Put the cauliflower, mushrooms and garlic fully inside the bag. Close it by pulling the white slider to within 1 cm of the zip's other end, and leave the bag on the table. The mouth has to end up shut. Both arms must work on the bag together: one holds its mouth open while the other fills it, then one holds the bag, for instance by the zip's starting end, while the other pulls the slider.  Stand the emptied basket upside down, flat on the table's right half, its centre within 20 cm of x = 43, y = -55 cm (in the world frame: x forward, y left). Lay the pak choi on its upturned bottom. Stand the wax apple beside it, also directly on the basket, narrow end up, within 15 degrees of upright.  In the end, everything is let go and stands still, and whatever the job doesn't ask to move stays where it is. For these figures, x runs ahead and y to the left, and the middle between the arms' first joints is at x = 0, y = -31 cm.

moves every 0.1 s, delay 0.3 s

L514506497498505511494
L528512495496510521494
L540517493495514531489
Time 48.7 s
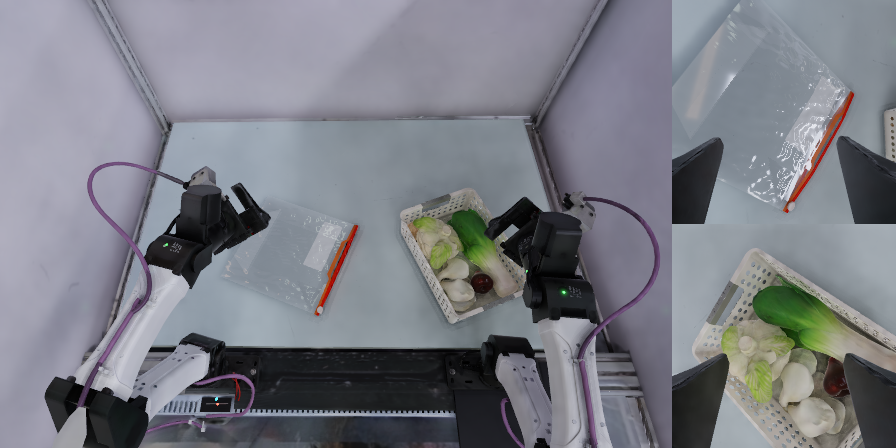C560 R584690354519552583578543455085 L446694362513563576586455523084

L538512495497513536493
L532504500501511537489
L529501502502510537493
L528502501502510538489
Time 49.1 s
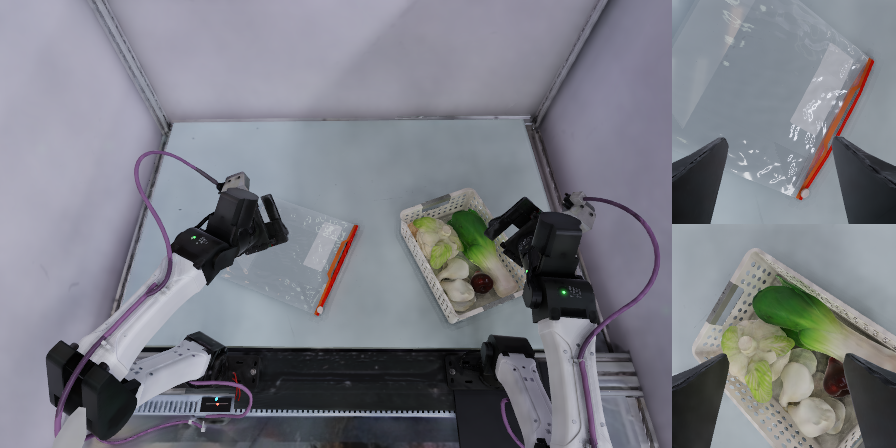C560 R584690354519552583578543455085 L462703358509573567598481507072

L529504500501511539493
L530504498501513539489
L530504498500513539493
L528504497500513538489
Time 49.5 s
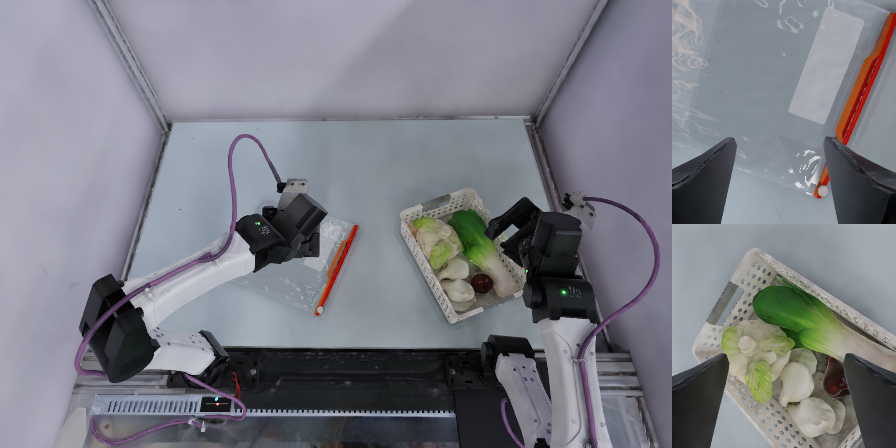C560 R584690354519552583578543455085 L475708357493576565598516491060

L527504497500513538493
L521509496501512533492
L516512496501510528500
L509517497502507520500
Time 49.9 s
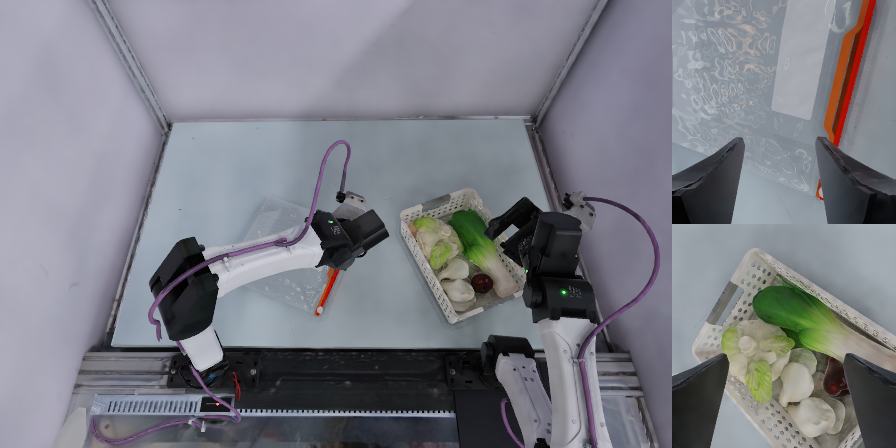C560 R584690354519552583578543455085 L489714355479574564586546476048

L507520499503504514500
L508524500504502508500
L510527500505502505500
L509518501505501502500
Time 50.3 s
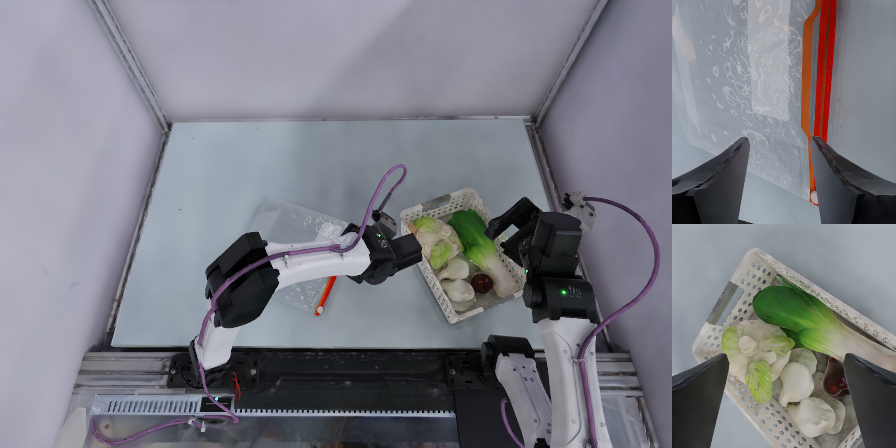C560 R584690354519552583578543455085 L493724353469571563574560468045

L506508502505500501500
L501499503505500502500
L499496503505500502500
L498496502505500503500
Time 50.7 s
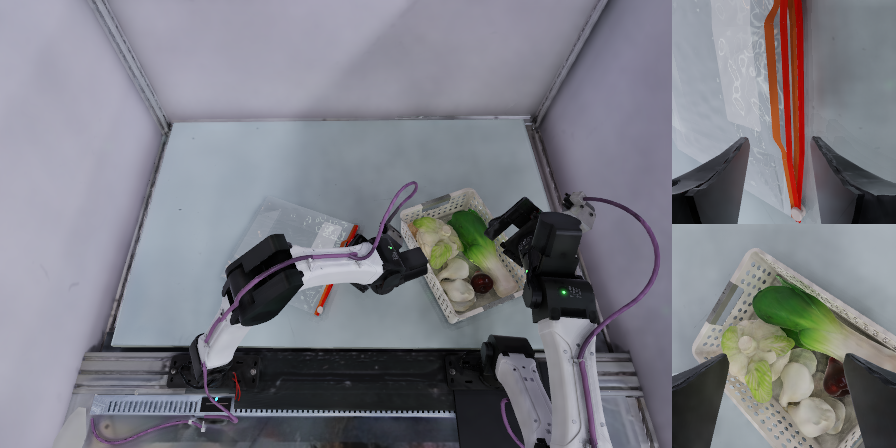C560 R584690354519552583578543455085 L496730352469571564572561467045

L498496502505500503500
L497497502504500503500
L497498501502500502500
L497499500
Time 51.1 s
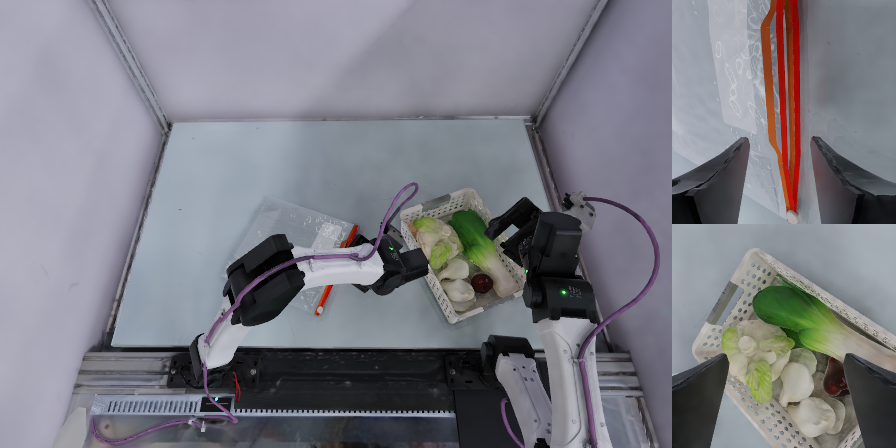C560 R584690354519552583578543455085 L496730353469569566572562469045

L498499500
L498499499
L498500499
hold
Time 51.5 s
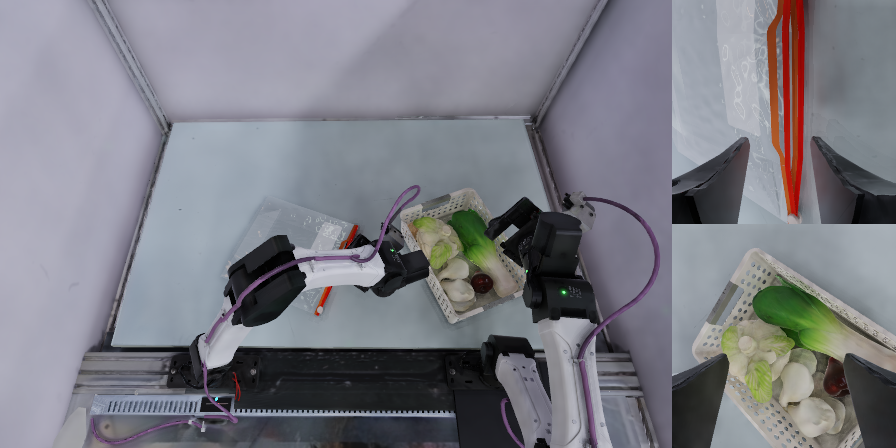C560 R584690354519552583578543455085 L496730353469568567572563470045

hold
hold
L498502498
L497504496
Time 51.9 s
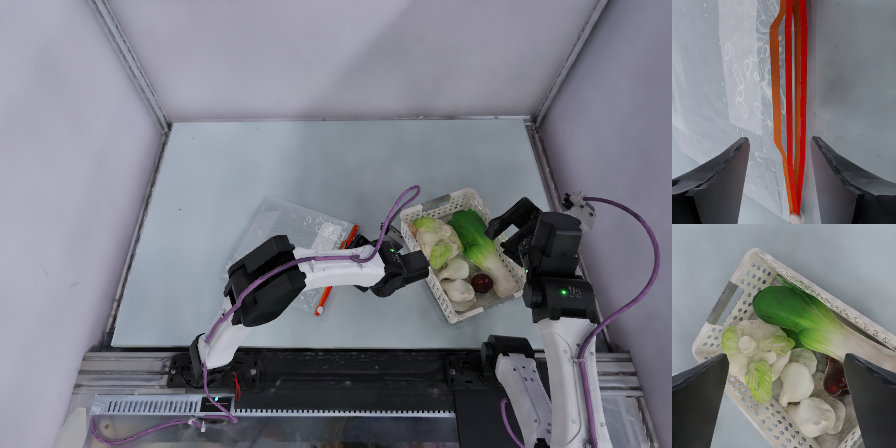C560 R584690354519552583578543455085 L496729353468567567571563470045

L495506495
L495506494
L498506495
L502506497
L504506498501500496500
L505507500501500496500
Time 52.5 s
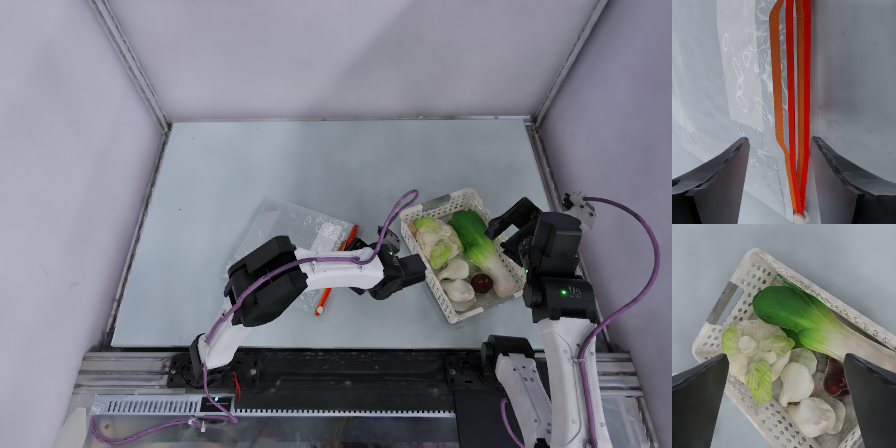C560 R584690354519552583578543455085 L493732352466567566569565469045

L504508500501500497500
L504508500501500497500
L504510500
L503512500
